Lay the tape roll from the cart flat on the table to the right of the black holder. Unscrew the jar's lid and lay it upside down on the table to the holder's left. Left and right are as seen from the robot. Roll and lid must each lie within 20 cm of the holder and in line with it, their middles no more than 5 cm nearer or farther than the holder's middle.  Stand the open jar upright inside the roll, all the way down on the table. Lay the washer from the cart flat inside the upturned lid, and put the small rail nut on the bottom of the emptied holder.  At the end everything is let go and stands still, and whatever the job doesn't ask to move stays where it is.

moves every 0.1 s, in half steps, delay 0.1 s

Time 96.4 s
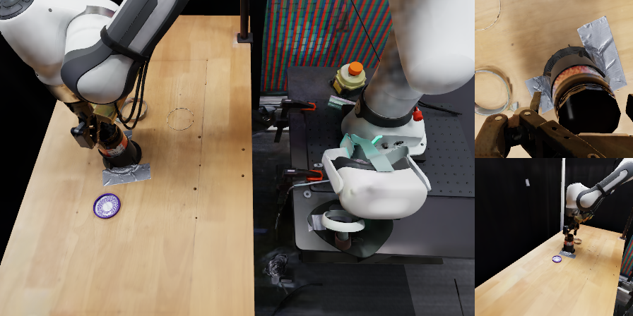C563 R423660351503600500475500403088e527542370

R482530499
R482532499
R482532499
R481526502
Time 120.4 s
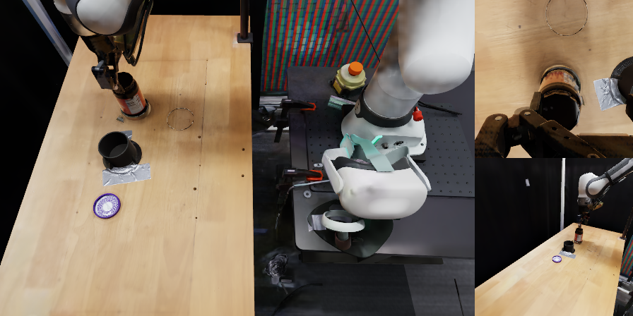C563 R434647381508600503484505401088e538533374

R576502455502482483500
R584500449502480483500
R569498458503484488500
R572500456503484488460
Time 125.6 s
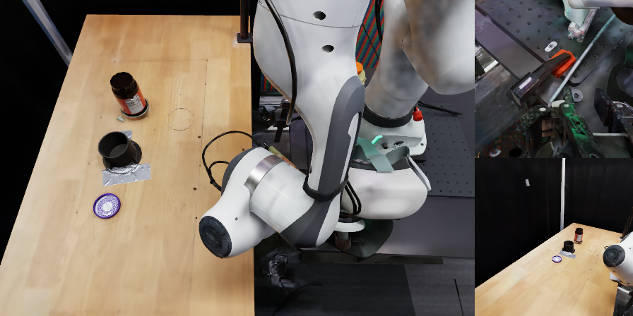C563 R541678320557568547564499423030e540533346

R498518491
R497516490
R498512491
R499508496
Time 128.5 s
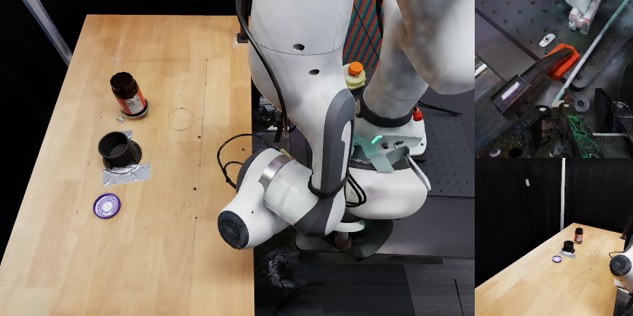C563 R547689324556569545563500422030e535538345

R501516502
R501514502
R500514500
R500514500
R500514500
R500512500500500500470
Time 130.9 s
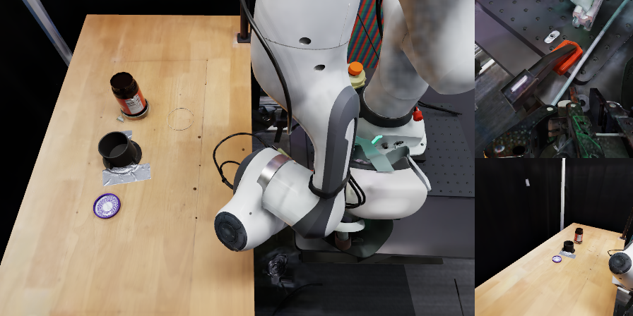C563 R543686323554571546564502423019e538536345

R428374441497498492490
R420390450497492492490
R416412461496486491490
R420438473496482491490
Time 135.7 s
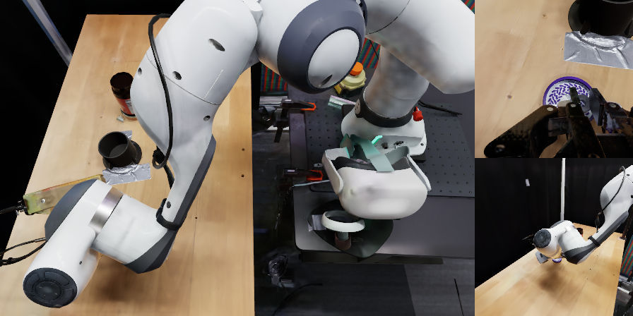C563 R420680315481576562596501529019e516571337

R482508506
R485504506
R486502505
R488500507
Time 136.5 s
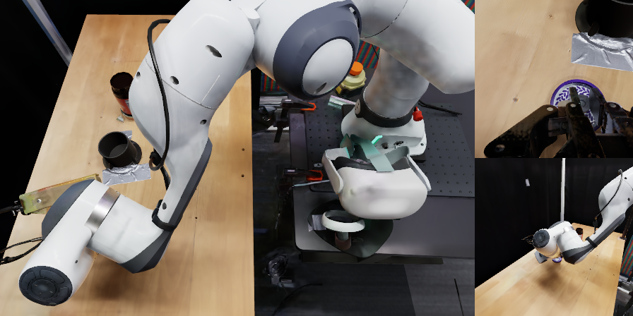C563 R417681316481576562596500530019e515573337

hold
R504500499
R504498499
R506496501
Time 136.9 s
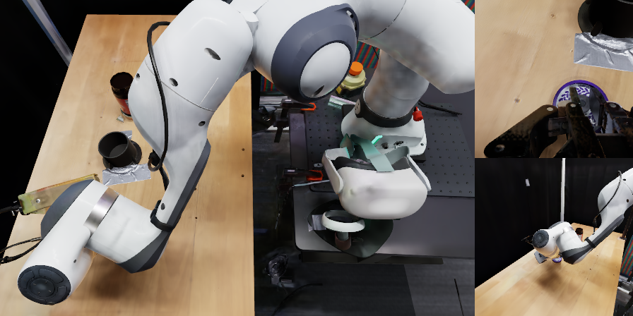C563 R416682316481576562595500530019e515574337

R506496501
R507498500
R507498500
R507498500
R506498501
R506496501
R504496502
R503496500
R503496500
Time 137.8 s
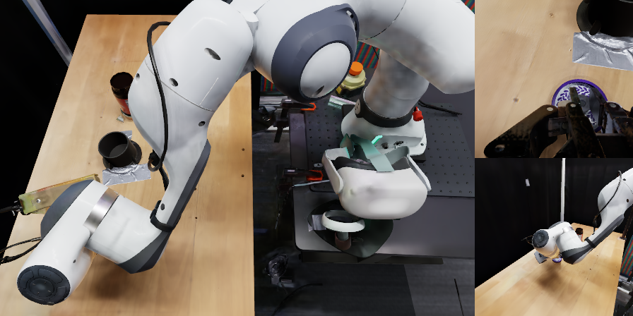C563 R417682316481577562596500529019e515574337

R503496500
hold
hold
hold
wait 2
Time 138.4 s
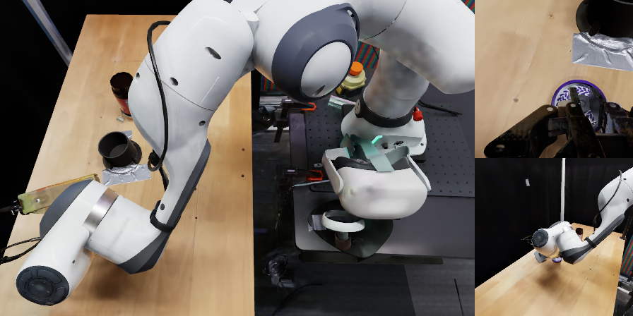C563 R417681316482577562596499529019e515574337

hold
R500506500
R499512498
R499514498
R499520498
R498526497
R496526498
R495524496500500500514
R493520498498500501510
R490516497500500503510
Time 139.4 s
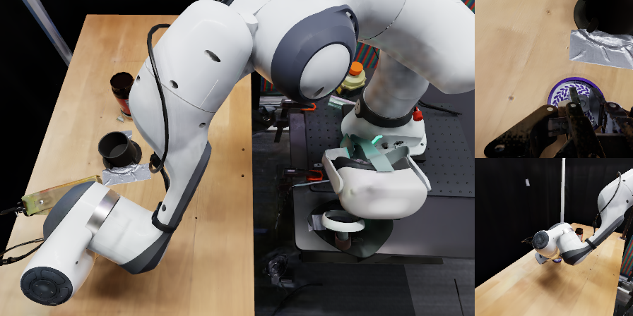C563 R418683316482576562596498529022e515575336

R489514496
R489514496
R489512496
R488510497
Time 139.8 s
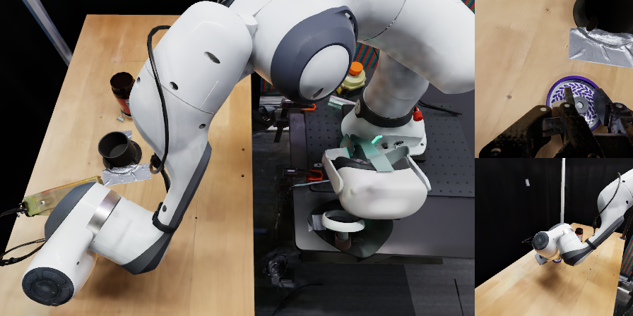C563 R418684316483577562596498529028e515575336

R488506497
R489502498
R492500499
R494500499
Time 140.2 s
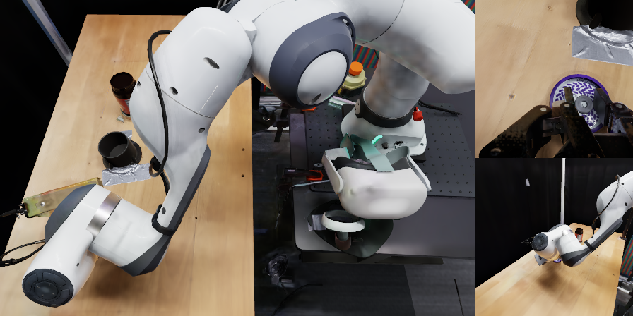C563 R417685316482576562596499529028e515577336

hold
hold
hold
hold
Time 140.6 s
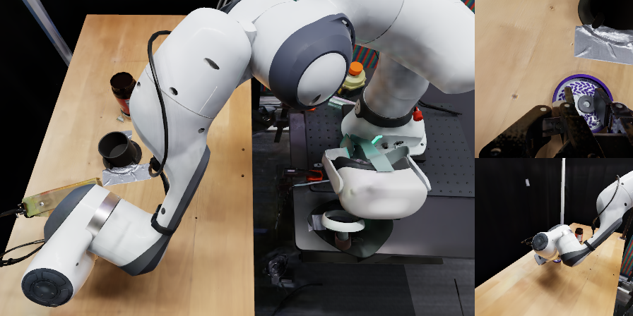C563 R417685315482577562596500529028e515577336

R503482500
R506466501
R516426501
R524388502500502500500
R556384511500514497471
R588392521501526494471
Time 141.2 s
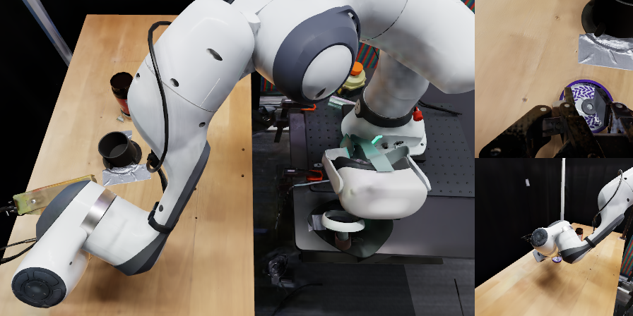C563 R415678315480576561596502529027e516573336

R618424531500538493474
R630452537500544493483
R615472536500538493493
R616478538498540494500
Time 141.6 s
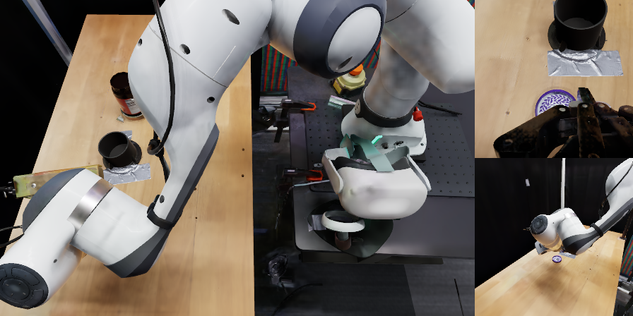C563 R425667316489577563599503513000e519563337

R619478538498542494500
R608476534498538494500
R611470534499538496500
R618468534499542496500
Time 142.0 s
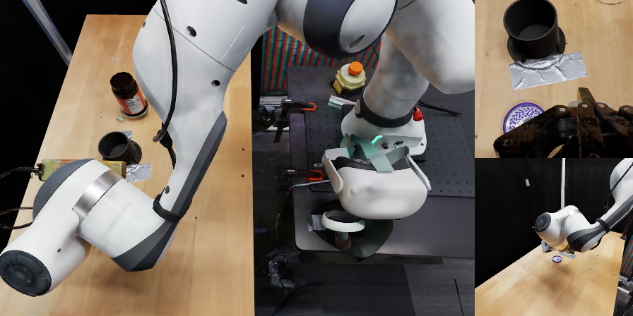C563 R437667320501577563600503494000e521558339

R608470531499536496500
R614468532498538494500
R620466533498542494500
R608468531498538494500
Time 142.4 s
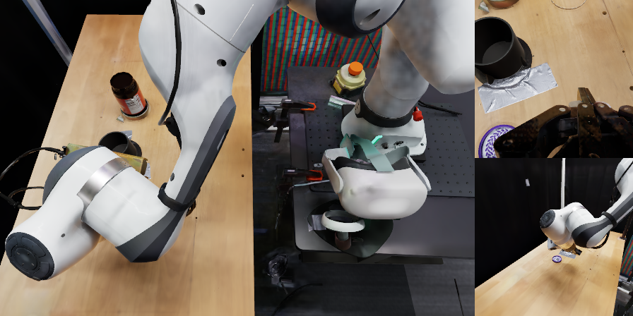C563 R448665323512578561597504476000e524552342

R612466533499538496500
R620466533499542496500
R609468528501536494500
R614466529499538496500
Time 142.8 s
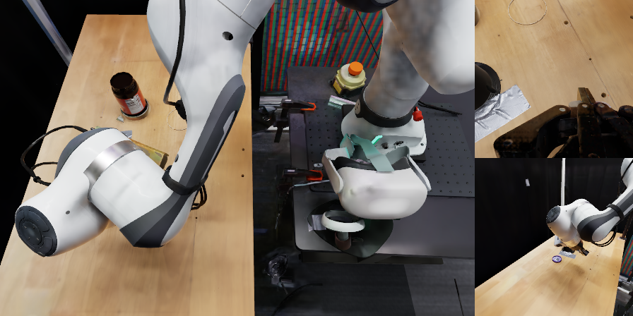C563 R459664326524579557590504457000e527547345

R618466531499540496500
R608468527499536496500
R612466529498538497500
R616468528498542497500
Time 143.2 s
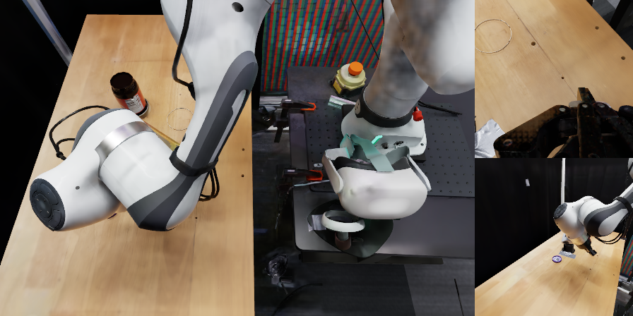C563 R471661329534579551581503441000e531541349

R604472525496536498500
R606474525497536500500
R612474526496540501500
R603476520496534501500
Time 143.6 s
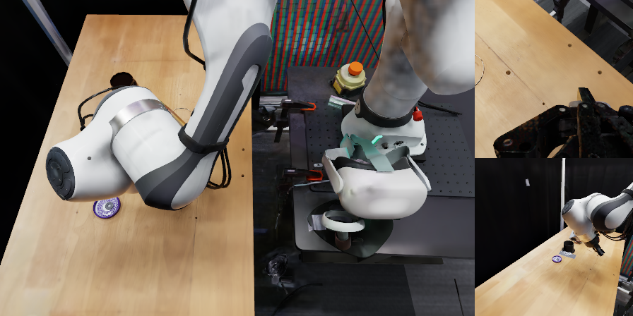C563 R482659332544579544568503427000e536535352

R607474522496538501500
R612472526497540502500
R601476521498536501500
R605474526498538501500
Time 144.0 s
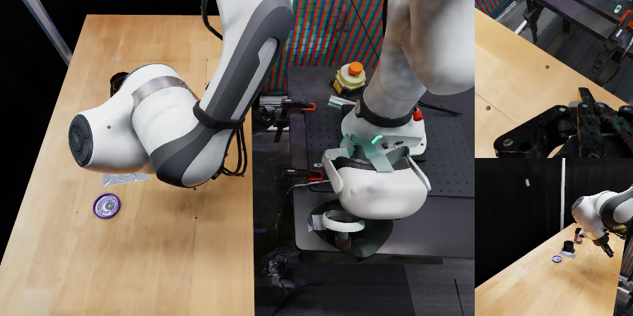C563 R494657335551579534553502415000e543529355

R610476527497540502500
R598478524497536502500
R605478526497538502500
R610476527497542502500
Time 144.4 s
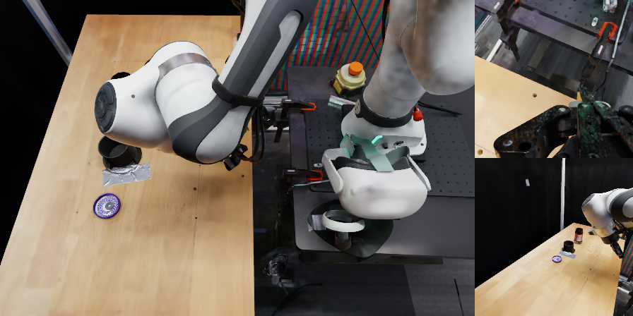C563 R505656338556579523537501407000e551524358

R600478523497536502500
R602478526498538504500
R608478527498542504500
R597482522500536503500
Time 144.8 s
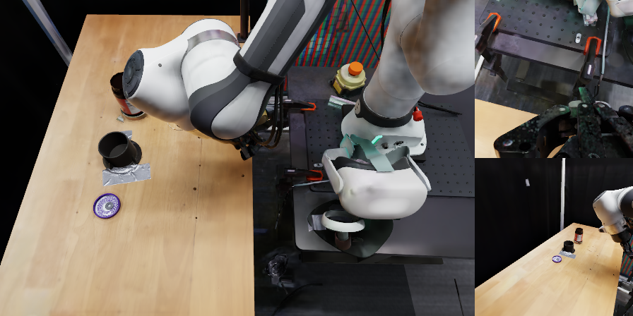C563 R516654340559580512519501402000e561519359

R601492521500534503500
R606504521500534503500
R591508514500528503500
R588526514500522503500
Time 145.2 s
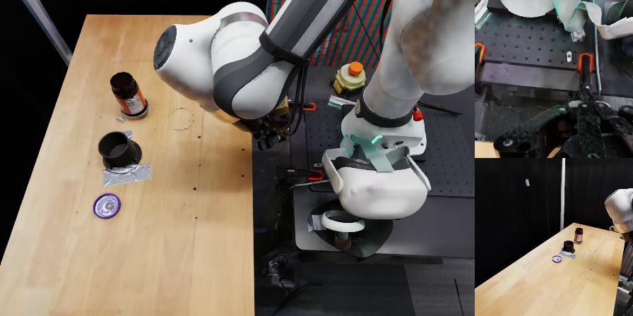C563 R528653343560580502502500400000e572516360

R584542509500518503500
R581550504500516503500
R577556502498512501500
R568556501500508500500
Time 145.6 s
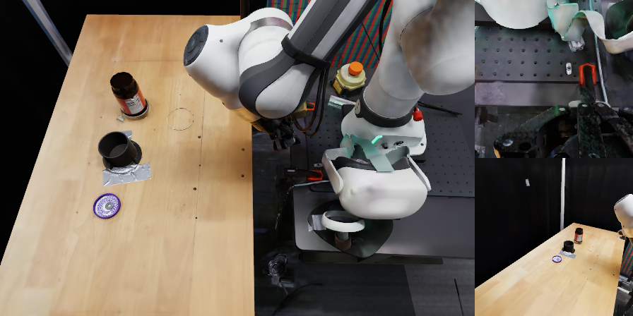C563 R537659344559581497494500400000e576516360

R559552498
R552546496
R547540492
R541532492
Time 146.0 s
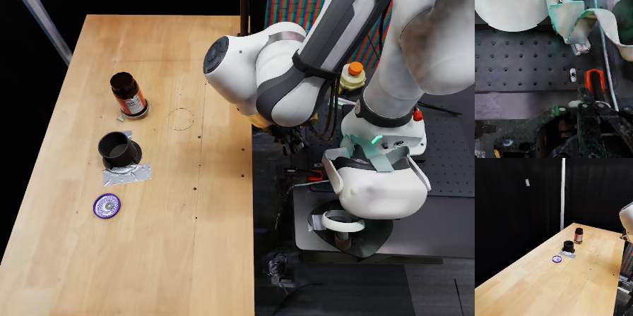C563 R542667345558581496492501400000e574516360

R538526491
R534522492
R534520492
R533520490
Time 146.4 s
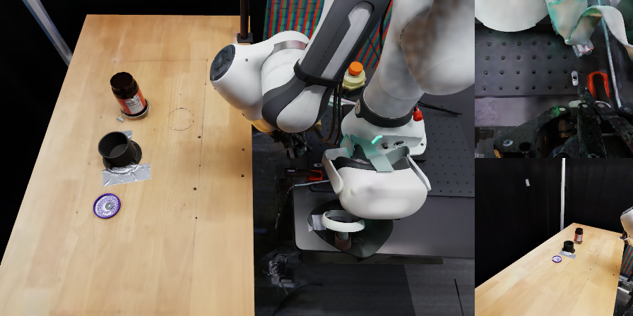C563 R545670345558581496492501400000e571517360

R534520492
R531516492
R530512493
R527506492
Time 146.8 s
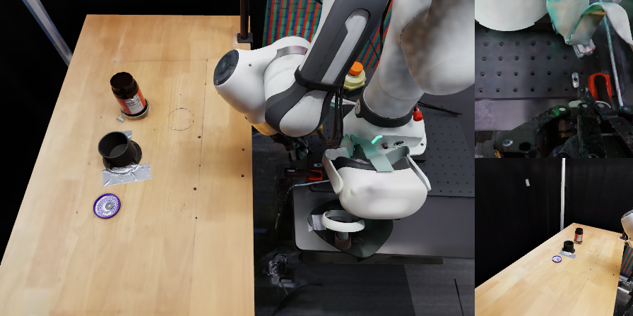C563 R546673345558581496492501400000e569517360

R525504494
R522502493
R522500493
R519500496
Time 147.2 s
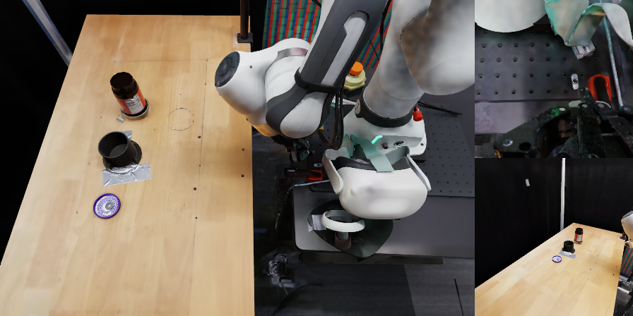C563 R547674344559581496491501400000e568517360

R513500498
R506498501
hold
R500496503
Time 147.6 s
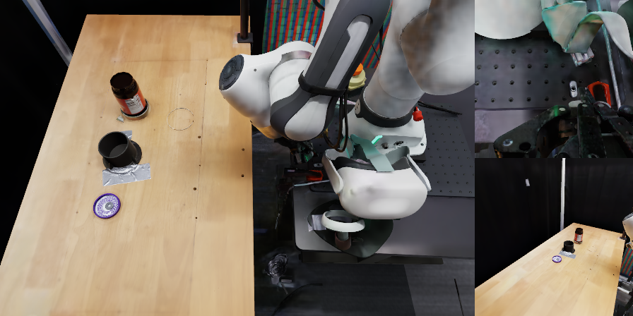C563 R550674343559580495491501400000e569517360

R497496502
R500496503
hold
hold
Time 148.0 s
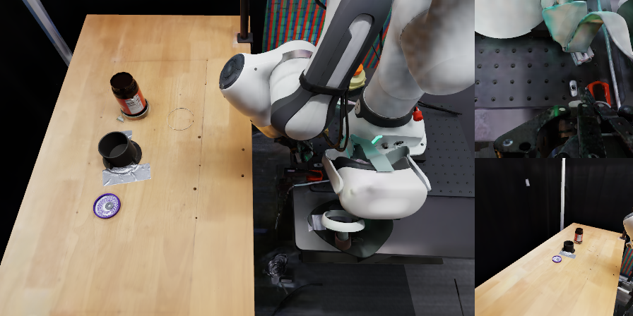C563 R549674343559581495491501400000e569517360

hold
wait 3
R510518500
R520534503
R518534501
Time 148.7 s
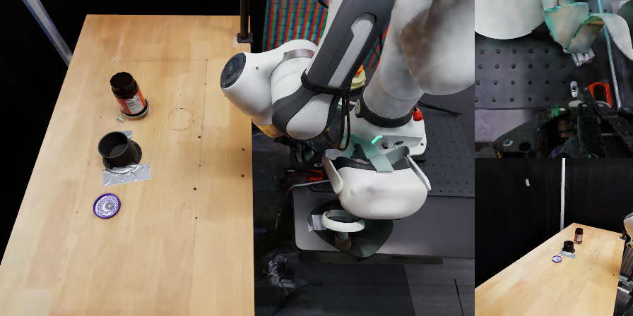C563 R550674344558581495492500400000e570517360

R522542499
R519542496
R518542494
R517540492
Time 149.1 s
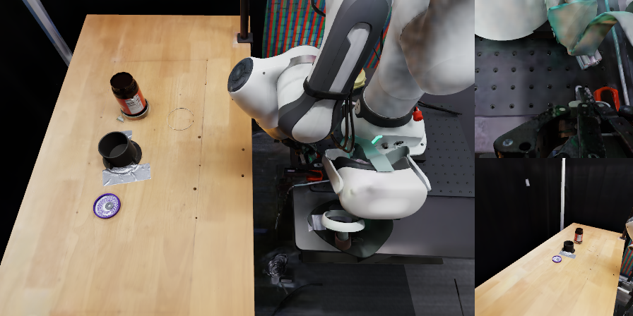C563 R553678345558581495491501400000e566518360

R514536492
R514532492
R511526492
R511524492
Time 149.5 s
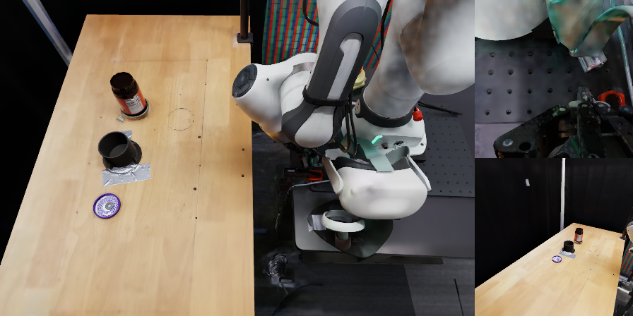C563 R555682345559581495491500400000e561519360

R512524493
R512522493
R510518493
R507514492
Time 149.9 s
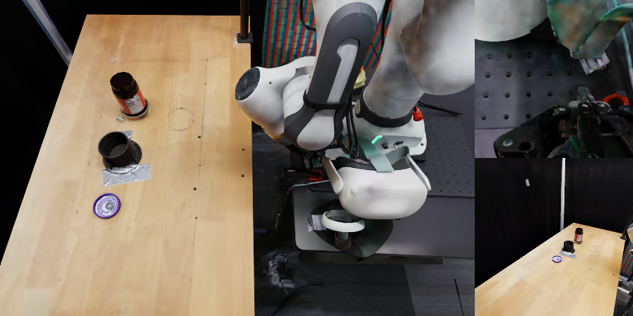C563 R557684344559581495491500400000e559520360

R504512492
R502510493
R502508493
R501506494
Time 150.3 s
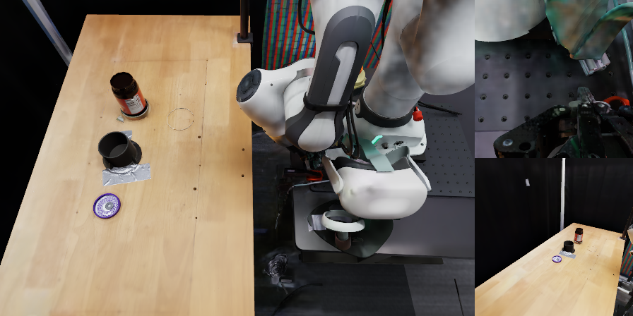C563 R557685344559581495491500400000e558521360

R499504496
R498502497
R496500498
R494498499
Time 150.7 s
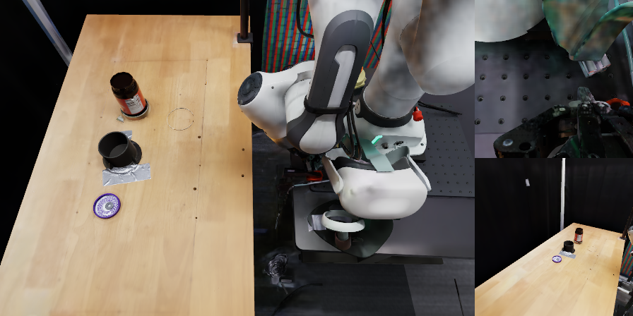C563 R558686344559581495492500400000e557521359

R494498499
hold
hold
hold
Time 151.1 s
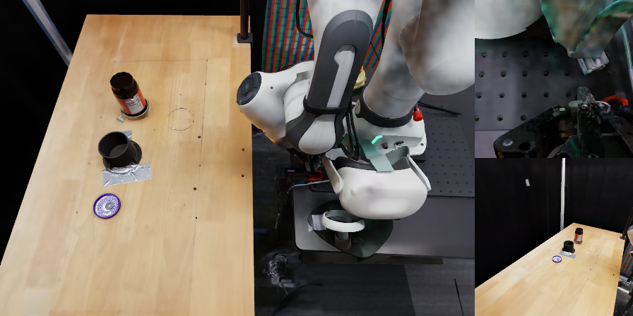C563 R557686343559581495492500400000e556521359

R501502502
R501506502
R501510502
R501514502
R500514503
R500510503
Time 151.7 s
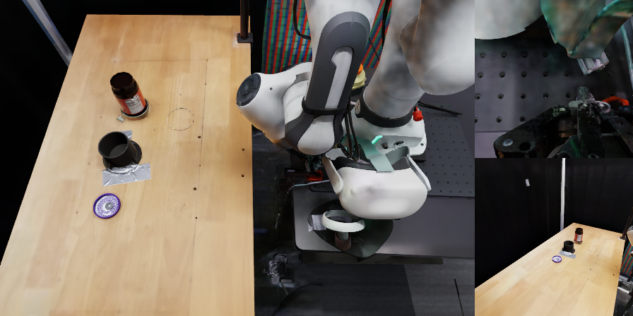C563 R557686343559580495491500400000e555522359

R500508503
R500508503
R500508503
R500508503
R500508503
R500508503
R498508511
R497510520
R495510526
R494510532
R493510538
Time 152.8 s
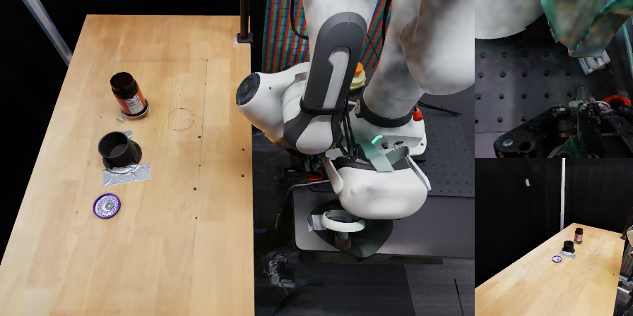C563 R557686344559580494490500400000e555522360

R491510542
R492508536
R493506530
R495500526
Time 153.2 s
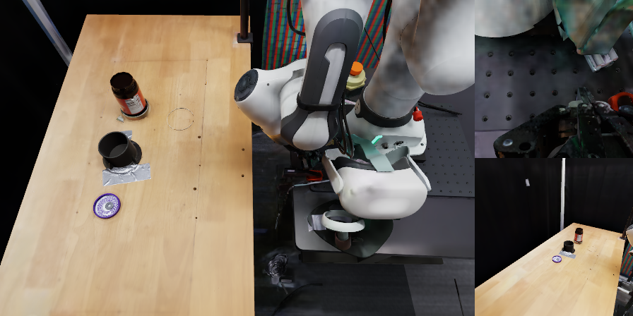C563 R557686346559580494490500401000e555522360

R495496524
R497488522
R497480522
R498478517500494503500
R501478512500494503500
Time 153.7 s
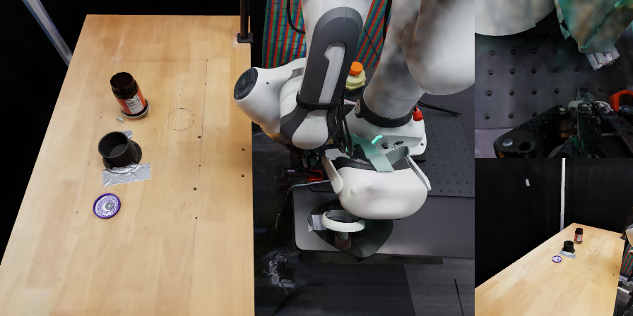C563 R556686346559581494490500401000e555522360

R505480506500494503500
R510484500
R511486502500496503525
R512486503500496503525
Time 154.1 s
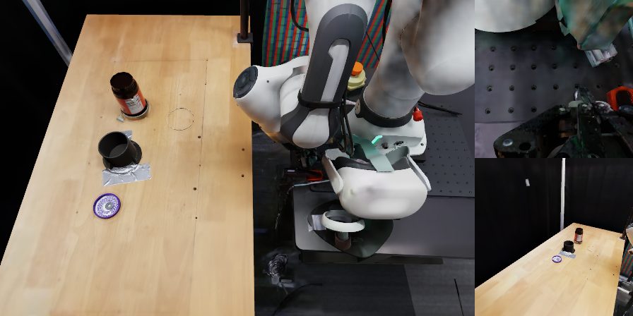C563 R555685346558581495491500400001e557521360

R511486504501498502522
R509488506501498502513
R509488506
R509488506
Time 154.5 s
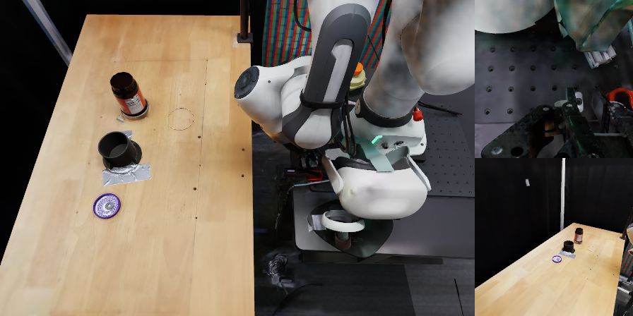C563 R555685346558582495491500400024e558521360

R509490506
R506492505
R504494502
R501496502
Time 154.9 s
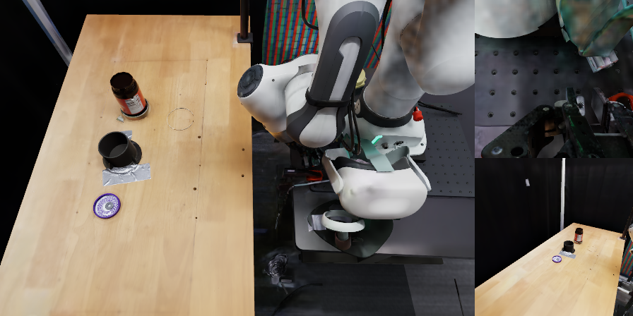C563 R556684347557582496492501400024e560520360

hold
hold
R499508498
R499514498
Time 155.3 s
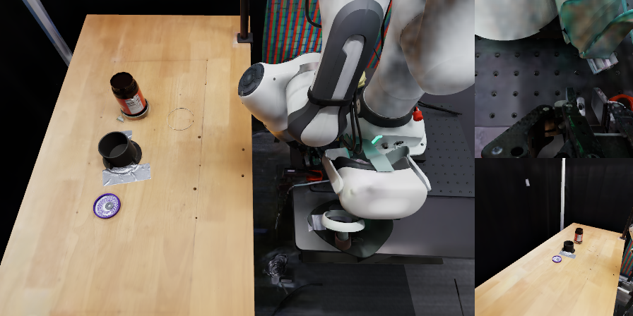C563 R556683347557582496492501400024e561519360

R499514498
R499518498
R499520498
R497520500
R494518499
R492518499
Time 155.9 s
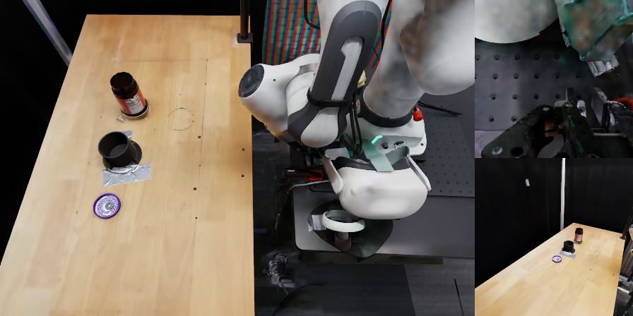C563 R557684347558581496492501400024e560520360

R490518500
R489518498
R492516499
R494512499
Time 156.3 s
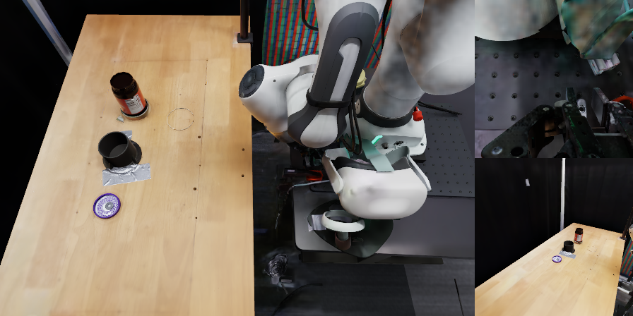C563 R557685347557582496492501400024e559520360

R496506501
R496502501
hold
R498498504
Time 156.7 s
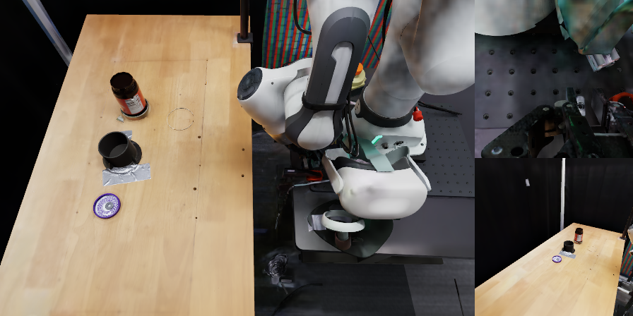C563 R556686346557582495491500400024e556521360

R501496504
R501496504
R501496504
R501496504
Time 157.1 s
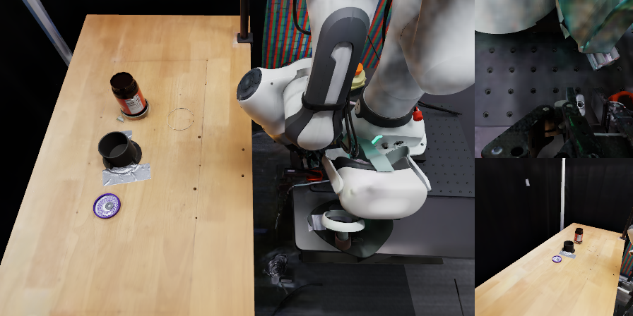C563 R556686346557582495492500400024e556521360

R502496503
R501496502
R501496502
R501496502
R501496502
R504498502
R504498502
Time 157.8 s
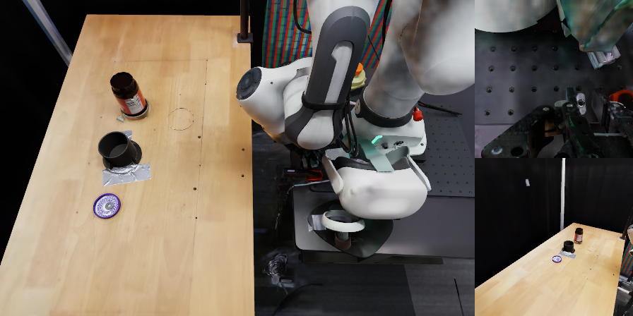C563 R556686346557582495492500400024e557521360

R506498501
hold
hold
hold
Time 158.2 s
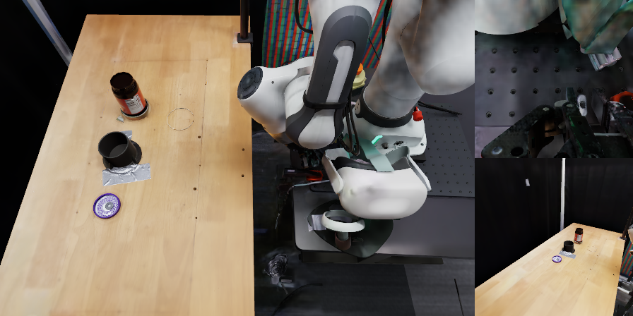C563 R556686347557582496492500400024e557521360

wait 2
R499506498
R499512498
R499512498
R498516497
R498520497
R498522497
R496522495
